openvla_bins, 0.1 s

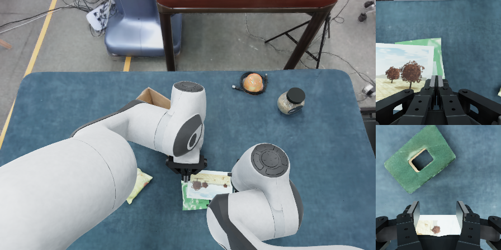R 153 194 740, 0 40 92, -9 91 -39, 46. L -6 164 750, -3 77 63, -100 -4 1, 1. Camera 866, 0 -39 -92

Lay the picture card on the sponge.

138 129 128 128 130 132 140 139 126 129 128 131 134 0
